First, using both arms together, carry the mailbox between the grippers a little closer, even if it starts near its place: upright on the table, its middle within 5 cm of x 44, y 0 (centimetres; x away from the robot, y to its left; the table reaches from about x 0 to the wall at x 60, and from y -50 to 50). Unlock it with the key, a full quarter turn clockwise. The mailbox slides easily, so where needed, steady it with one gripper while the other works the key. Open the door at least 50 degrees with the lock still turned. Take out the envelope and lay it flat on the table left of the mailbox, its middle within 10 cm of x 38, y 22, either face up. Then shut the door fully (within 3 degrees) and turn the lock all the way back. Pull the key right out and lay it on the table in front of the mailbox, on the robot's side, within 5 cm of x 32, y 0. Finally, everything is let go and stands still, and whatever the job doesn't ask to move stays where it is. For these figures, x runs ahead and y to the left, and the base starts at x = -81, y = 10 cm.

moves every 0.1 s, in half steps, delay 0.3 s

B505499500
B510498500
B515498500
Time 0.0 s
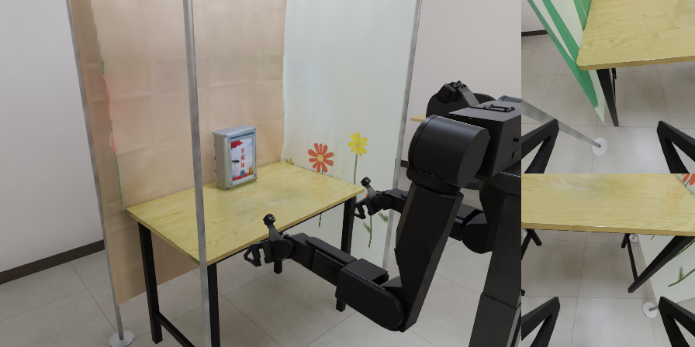C519 R596667609452554569577488563099e676643523 L493665521437551558573514567099e567643429

B519497500
B520496500
B521496499
B520496499
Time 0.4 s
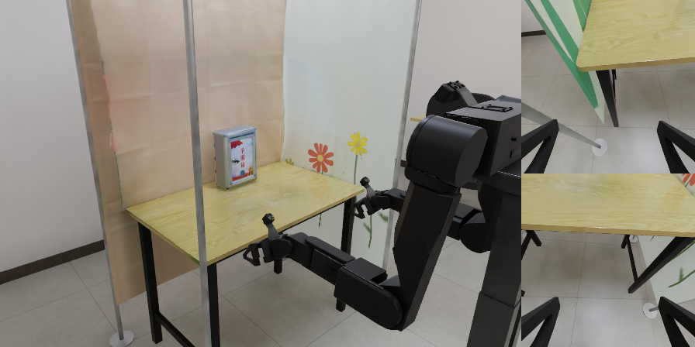C519 R594667610452554569577488563099e675643525 L492665523437551558573514567099e565643430

B521496499
B521496500
B521496500
B521496500
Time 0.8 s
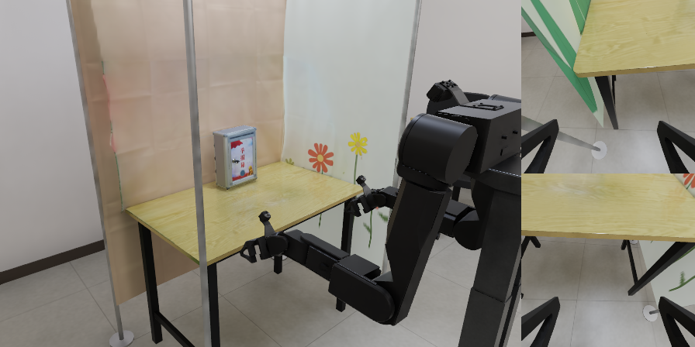C519 R592667615452554569577488563099e672643529 L489665527437551558573514567099e563643435

B520496499
B520496499
B520496500
B520496500
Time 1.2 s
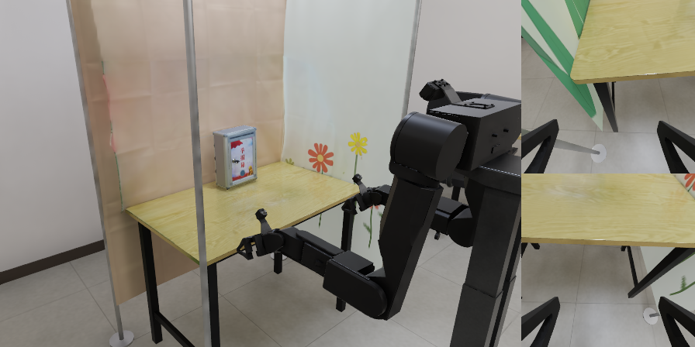C519 R589667619452554569577488563099e670643533 L486665532437551558573514567099e560643439

B521496500
B521496499
B521496499
B521495499
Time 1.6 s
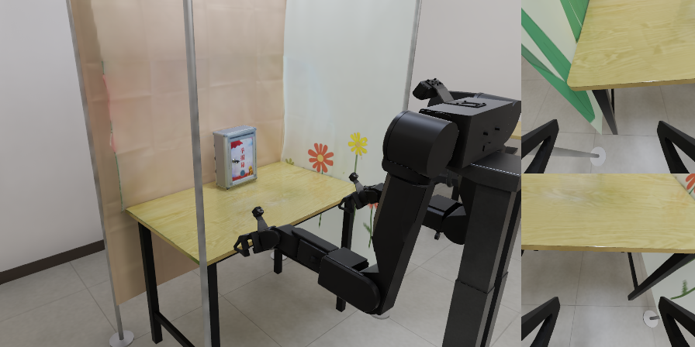C519 R587667623452554569577488563099e667643537 L484665535437551558573514567099e558643443

B521495500
B521495500
B521496500
B521496499
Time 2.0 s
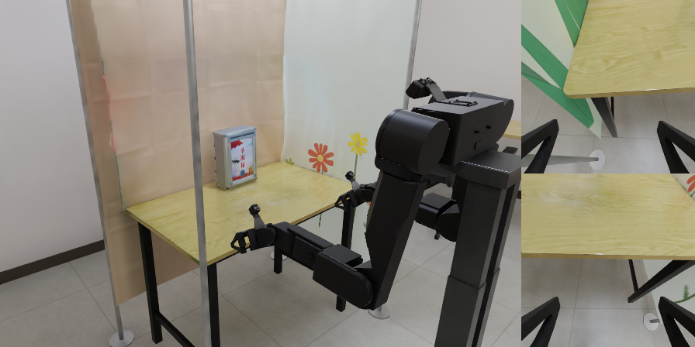C519 R584667627452554569577488563099e665643541 L482665540437551558573514567099e555643447

B520496499
B520496500
B520496500
B520496499
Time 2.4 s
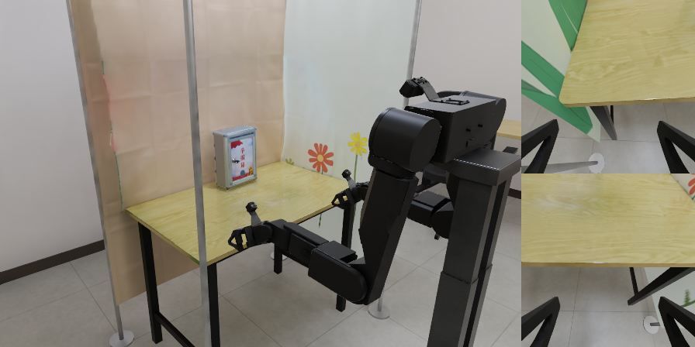C519 R581667632452554569577488563099e662643546 L479665544437551558573514567099e552643452

B521496499
B521496499
B521496499
B521496500
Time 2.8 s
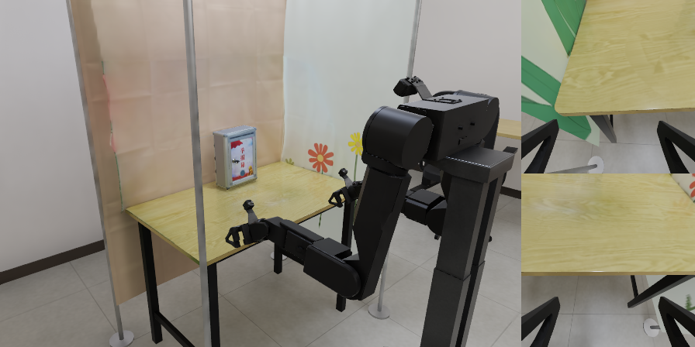C519 R579667636452554569577488563099e660643550 L476665548437551558573514567099e550643456

B521496500
B521496499
B520496499
B520496499
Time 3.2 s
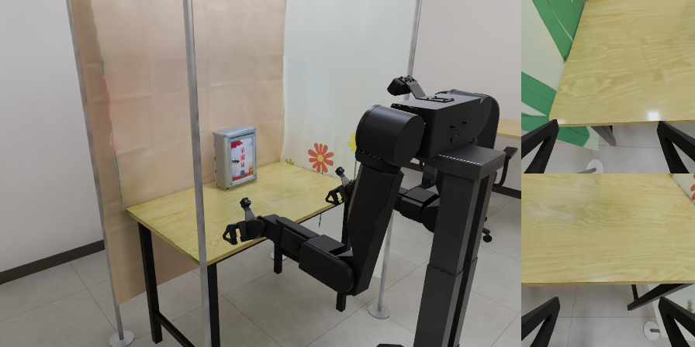C519 R576667641452554569577488563099e657643555 L473665553437551558573514567099e547643461

B520496500
B521496499
B521496499
B521495499
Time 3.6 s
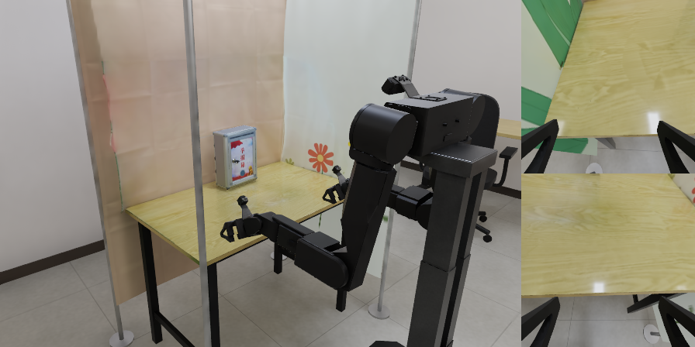C519 R574667644452554569577488563099e655643559 L471665557437551558573514567099e544643464

B521495500
B521495499
B521496499
B521496499
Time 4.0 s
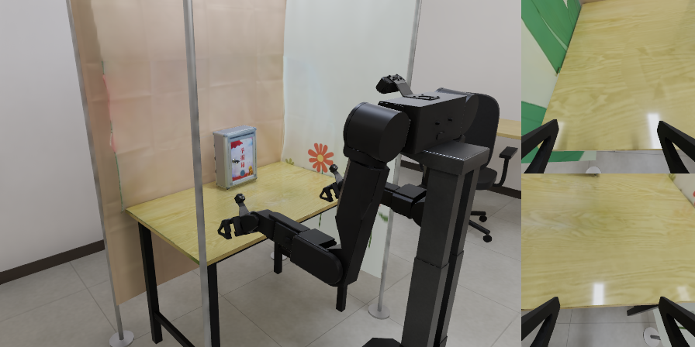C519 R572667649452554569577488563099e652643563 L469665562437551558573514566099e542643469

B521496500
B520496500
B520496499
B520496499
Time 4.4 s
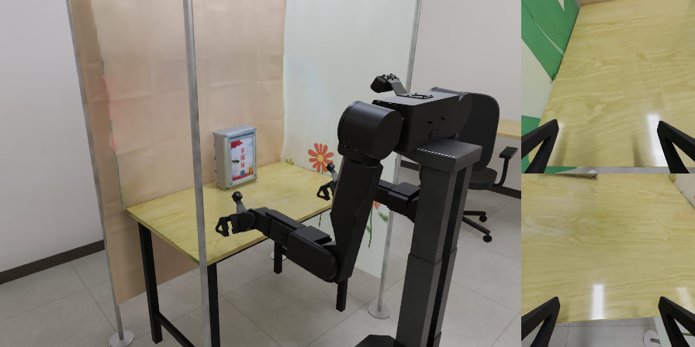C519 R569667654452554569577488563099e649643568 L466665567437551558573514566099e539643474

B520496499
B521496499
B521496500
B521496500
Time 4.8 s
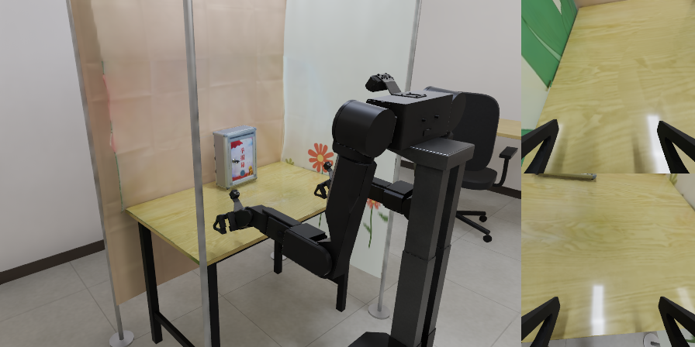C519 R567667658452554569577488563099e647643572 L463665571437551559573514566099e536643478

B521496499
B521496499
B521496499
B521496499
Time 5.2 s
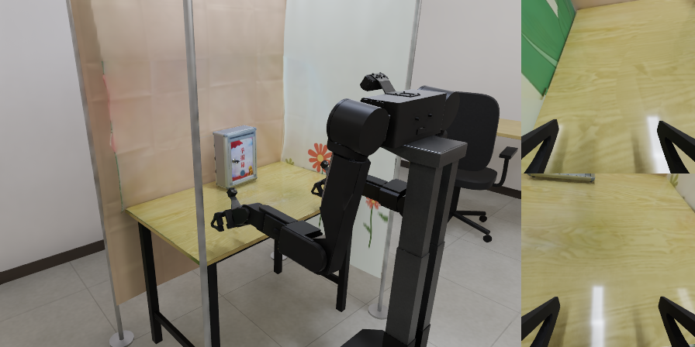C519 R564667662452554569577488563099e644643576 L461665575437551559574514566099e534643482

B520496499
B520496499
B520496500
B520496500
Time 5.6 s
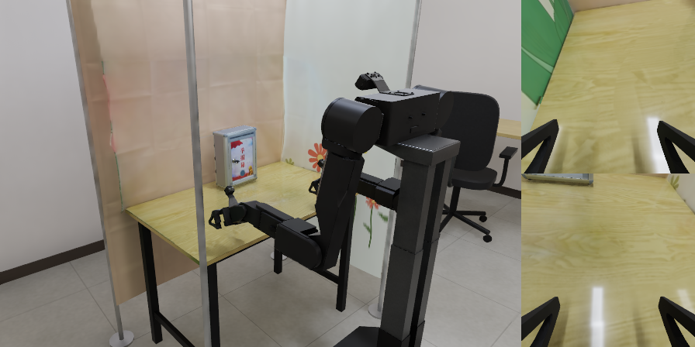C519 R562667666452554569577488563099e642643580 L459665580437551559574514566099e531643486

B521496499
B521496499
B521495500
B521495500
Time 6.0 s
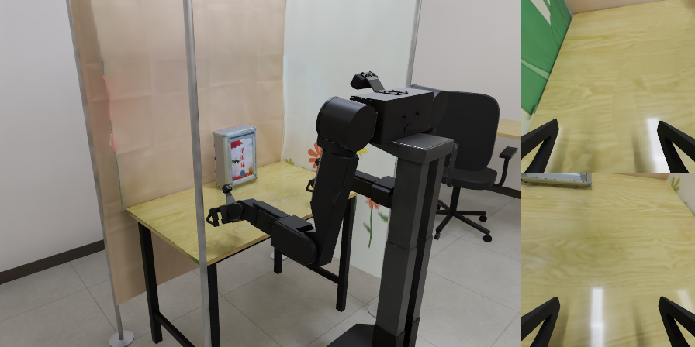C519 R559667671452554569577488563099e639643585 L456665585437551559574514566099e528643491

B521495499
B521496499
B520496499
B520496499
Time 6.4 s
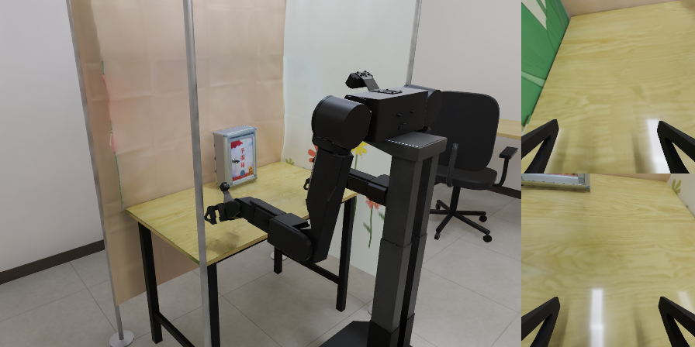C519 R557667676452554569577488562099e637643589 L453665589438551559574514566099e526643496

B520496499
B520496500
B521496500
B521496499
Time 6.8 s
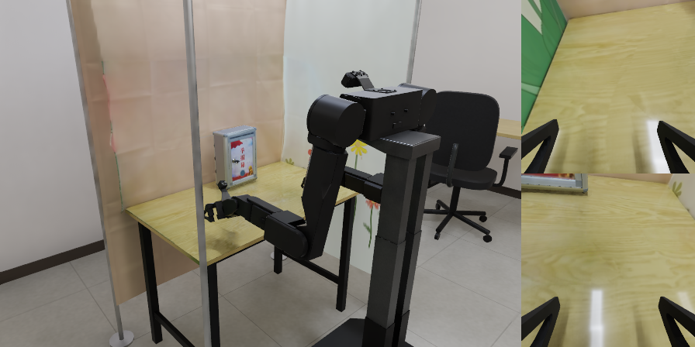C519 R554667680452554569577488562099e634643594 L451665594438551559574514566099e523643500

B521496499
B521496499
B521496499
B521496499
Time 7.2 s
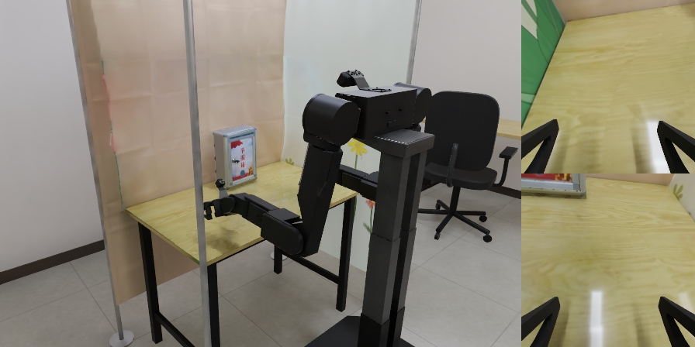C519 R552667684452554569577488562099e632643597 L449665598438551559574514566099e521643504

B521496499
B520496500
B520496500
B520496499
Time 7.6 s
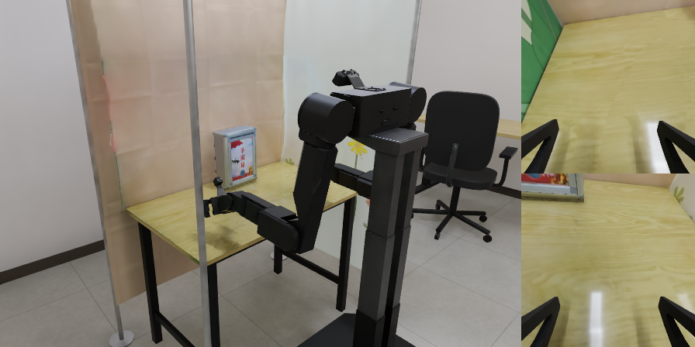C519 R550667688453554569577488562099e629643602 L446665602438551559574514566099e518643508

B520496499
B521496499
B521496500
B521496500
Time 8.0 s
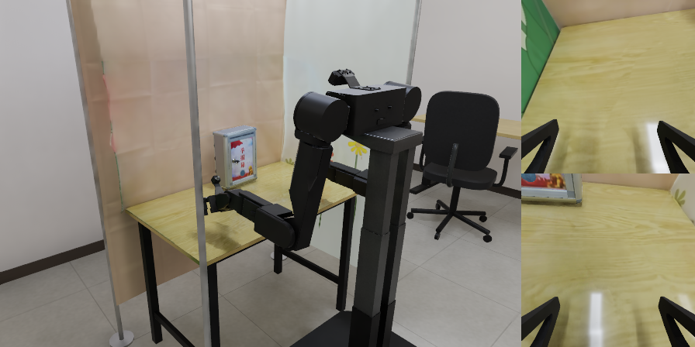C519 R547667693453554569577488562099e627643606 L443665607438551559574514566099e515643513

B521496499
B521496499
B520496499
B520495499
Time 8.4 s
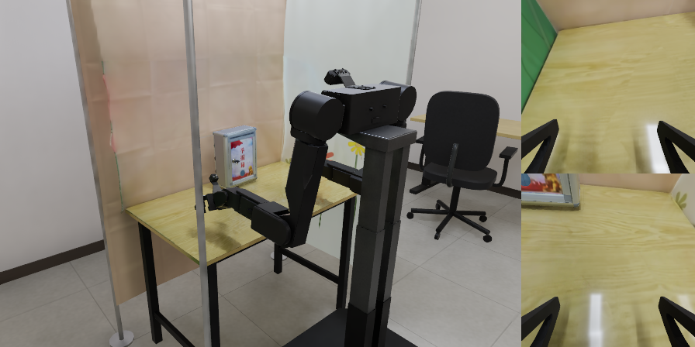C519 R545667697453554569578488562099e624643610 L441665611438551559574514566099e513643517

B520495499
B521496500
B521496500
B521496499
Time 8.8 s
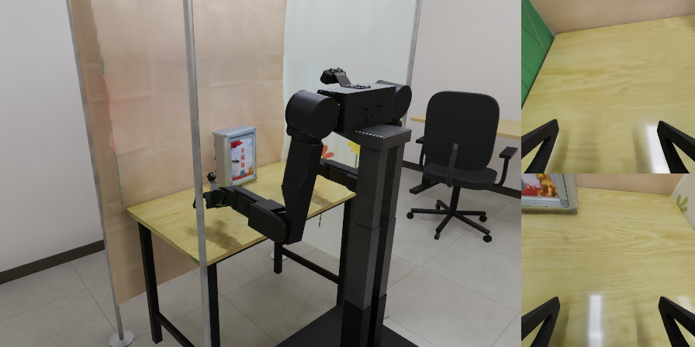C519 R542667702453554569578488562099e622643615 L438665616438551559574514566099e510643522

B521496499
B521496499
B521496499
B521496499
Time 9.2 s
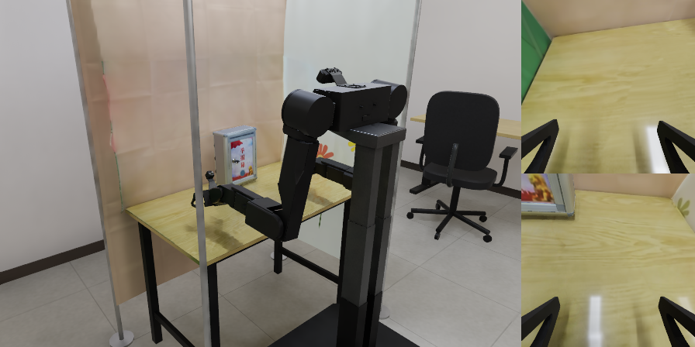C519 R540667706453554569578488562099e619643619 L436665621438551559574514566099e508643527

B520496500
B520496500
B520496499
B520496499
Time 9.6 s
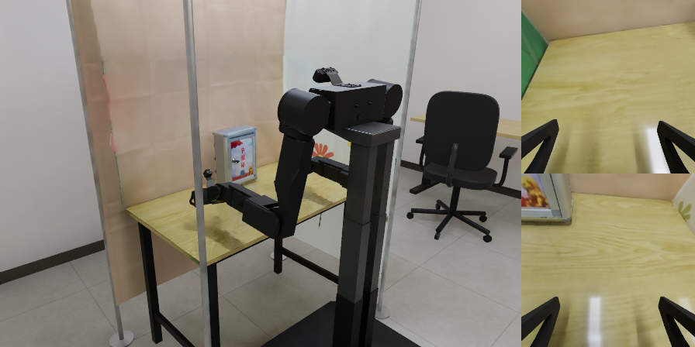C519 R538667711453554570578488562099e617643624 L433665625438551559574514565099e505643531

B521496499
B521496500
B521496500
B521496499
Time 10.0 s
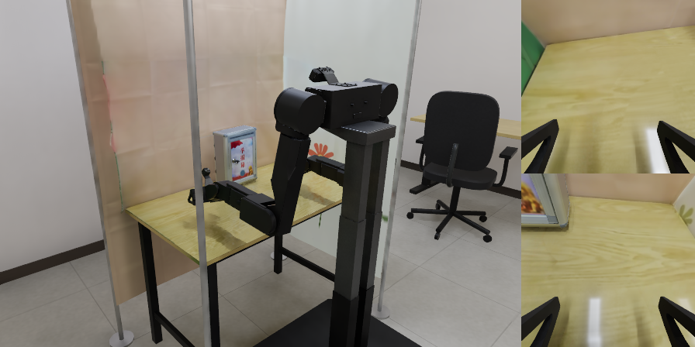C519 R536667715453554570578488562099e615643627 L431665629438551559574514565099e503643535

B521496499
B521496500
B520495499
B520495499
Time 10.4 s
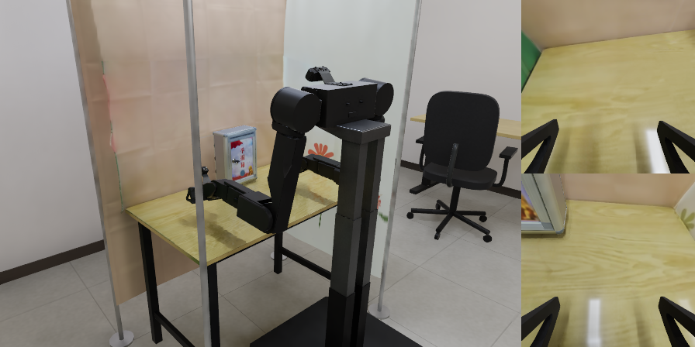C519 R533667719453554570578488562099e612643632 L429665633438551559574514565099e500643539

B520495499
B521496499
B521496499
B521496499
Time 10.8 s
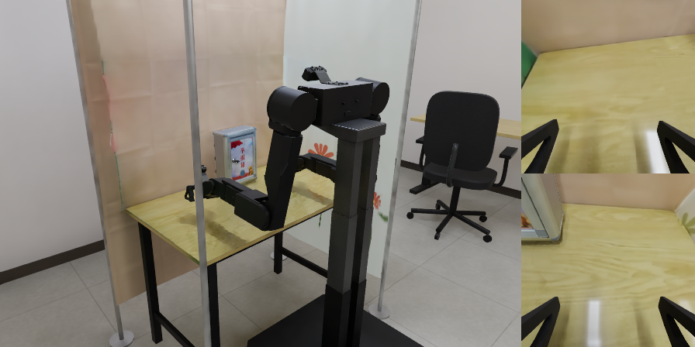C519 R531667723453554570578488562099e610643636 L426665638438551559574514565099e498643544

B521496500
B521496500
B516497500
B511498500
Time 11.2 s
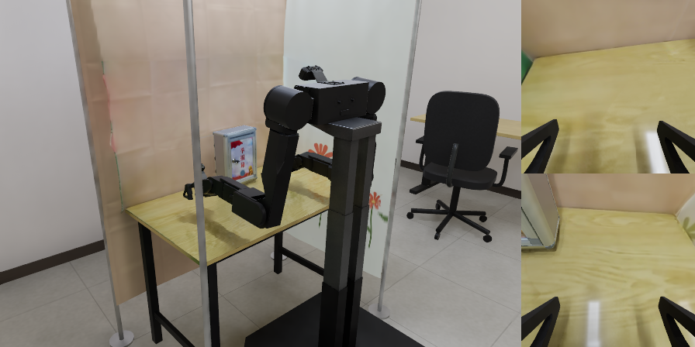C519 R528667728453554570578488561099e607643641 L424665643438551560575514565099e495643549

B506498500
hold
hold
hold
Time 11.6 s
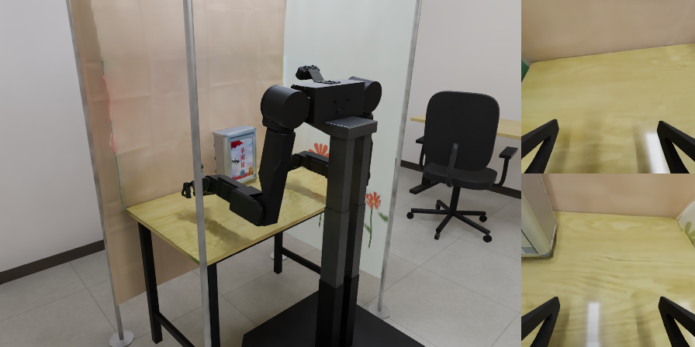C519 R526667732453554570578488561099e605643644 L422665646438551560575514565099e493643552

hold
R496496502507496498470 L505496507499504507472
R492492504514490496470 L510492513497508513472
R487490503522482492483 L519490524495514522484
R489490507529478490500 L521486528494518529500
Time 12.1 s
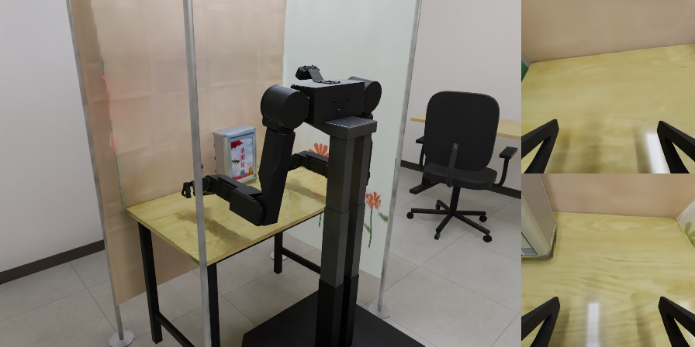C519 R526667732453554570578488561093e605643645 L422665647438551560575515565093e493643552

R491494508530478489500 L524490528494520529500
R489498507529478487500 L522492523491520529500
R488498505529478487500 L523496522490518528500
R488498505529478487500 L523496522491518529500
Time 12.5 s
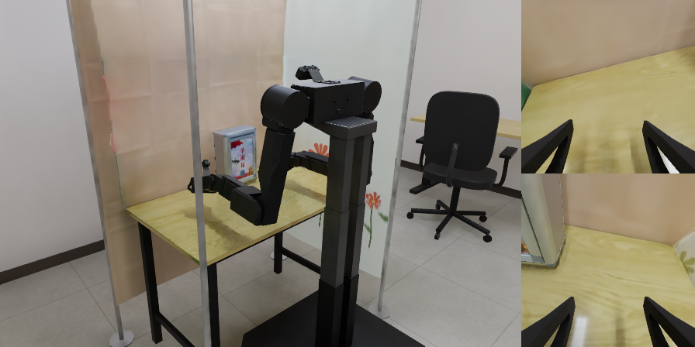C519 R523662733446542573570475567069e608642647 L425661652436541565577528558069e492643552

R488496508527478489500 L522496523491518529500
R485490511529480490500 L521496525491518529500
R487488513530480489500 L520494527491520529500
R484492510530478489500 L518490528493520530500
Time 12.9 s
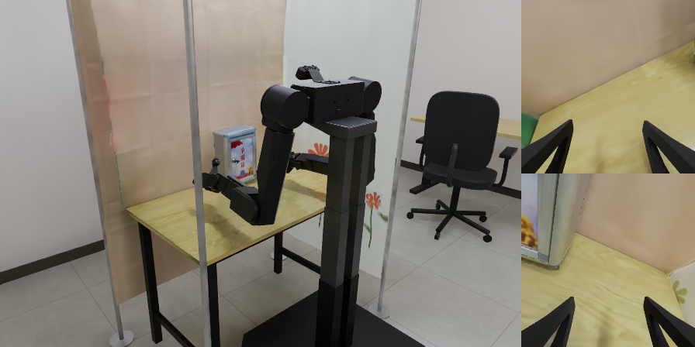C519 R520661733437530571557456569069e612640652 L430658658437530572575547546069e490642552

R487492513530478489500 L514482530494518532500
R489492514530480489500 L513480531494518532500
R489492514530480489500 L514482533493518530500
R485494511530480489500 L513484531493518530500
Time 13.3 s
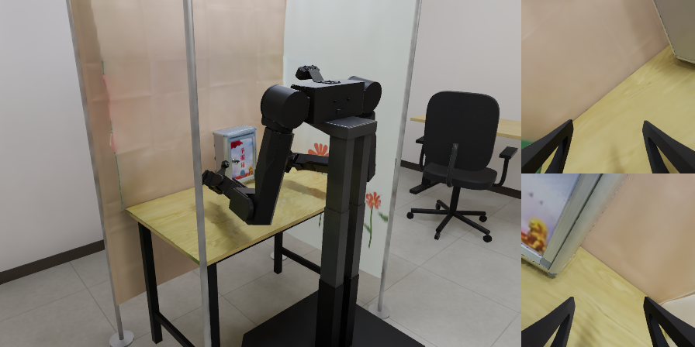C519 R516657733427519566543438566069e614637658 L435657663442521578569564534069e487641551

R487492513530480489500 L514482533494518532500
R487492513530480489500 L516484531494518532500
R490492515530480489500 L516486531493520530500
R490492515530480489500 L514486530493518530500
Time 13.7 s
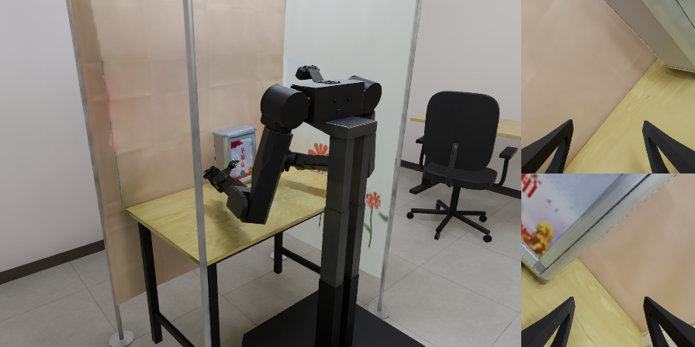C519 R512654734417508556529421554069e614633666 L440653670449511585555581522069e482639553

R490494515530480489500 L511482530494518532500
R489494517530480489500 L514482530494518532500
R489494517530482489500 L513486529493518533500
R490492515530482489500 L513484529494518532500
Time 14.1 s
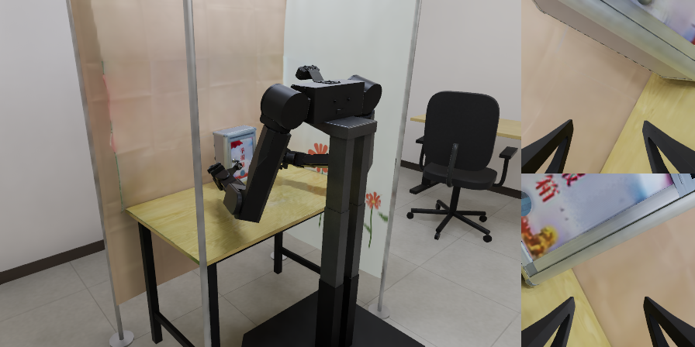C519 R508650735410501543517409538069e613629673 L445651676459505591539591513069e477637556

R497500513518488491500 L503490518495510519500
R499502514516490493500 L502490517496510517500
R497500510519488493500 L506490518496512520500
R494498513518490491500 L505490519496510520500
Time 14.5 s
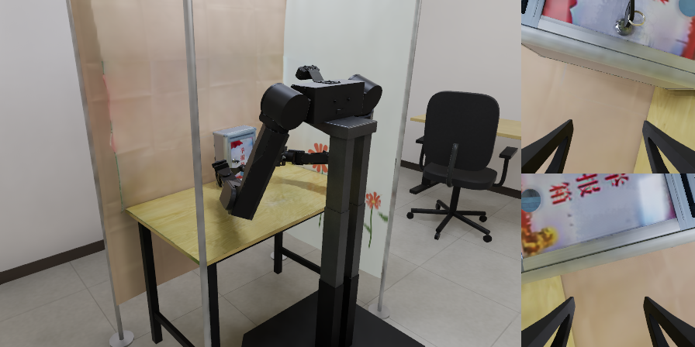C519 R505648736405499531509403522069e611626678 L449648681469501595523597507069e472635559

R501496514512496495500 L498490512497506513500
R503500513509496495500 L498494509498506512500
R501504508511492493500 L498492509499506514500
R498500512512492495500 L500492513496506515500
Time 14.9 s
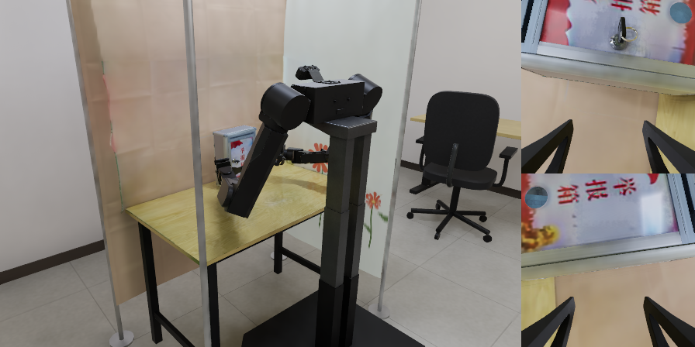C519 R503647736403498524505401513069e609624681 L451647683475500597513599504069e470634561

R500494516514494496500 L500490513497508513500
R501498514514494493500 L500488513499508514500
R504504511508496494500 L496494507498504512500
R505502509 L493496502498502506500
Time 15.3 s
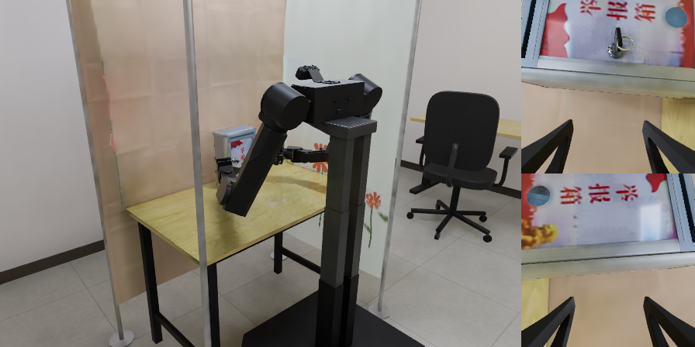C519 R502646736402498519503400506069e608623683 L453646685479499598506600502069e468633562

R506504508 L492498501
R505504507 L492494501
R506504508 L493494502
R506504508 L493494502
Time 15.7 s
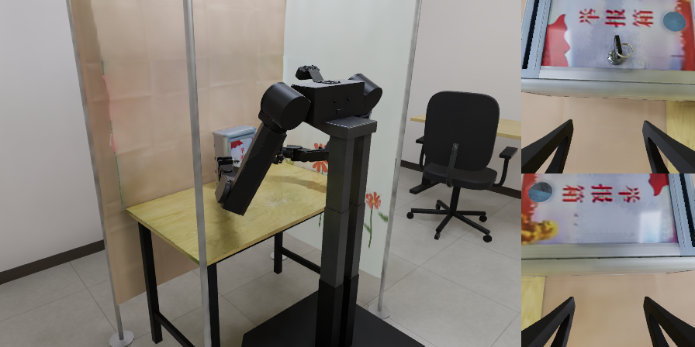C519 R501645737401499516502400501069e607621685 L454646686482499598502600501069e467632564

R505502507 L493496502
L496500499
hold
hold
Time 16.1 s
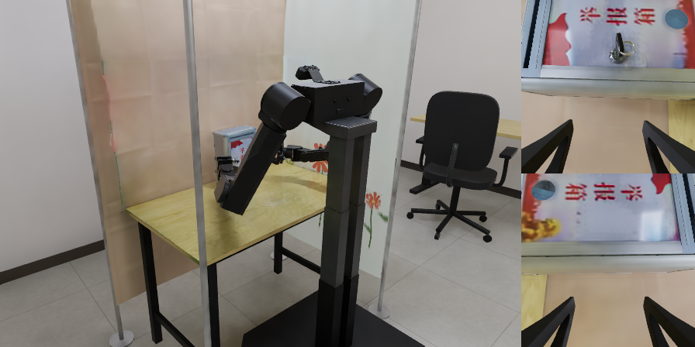C519 R502646738401499517501400501069e607621685 L453645687482499598501600501069e466631564

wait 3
R485498508500496500500 L495500509500496500500
R469498519500494500500 L488498518500494500500
R446494533500494500500 L483494536501492498500
R426498527499490502500 L480490549503490500500
R442506514496494502500 L494490542504494498500
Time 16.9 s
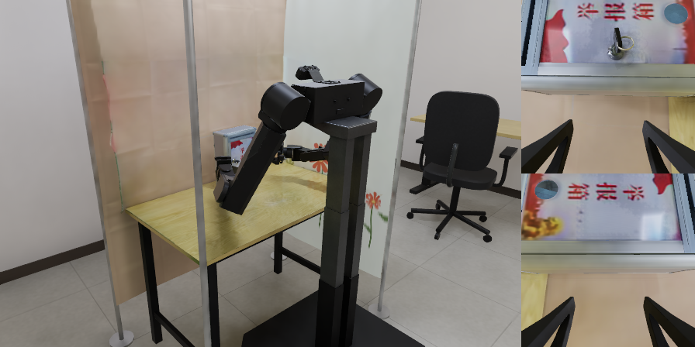C519 R502646741401501514499400500069e603619687 L451646687480500598500600500069e466631565

R445512509 L496494549
R442514501 L491498558
R441520480 L506496565
R441502462 L530490558
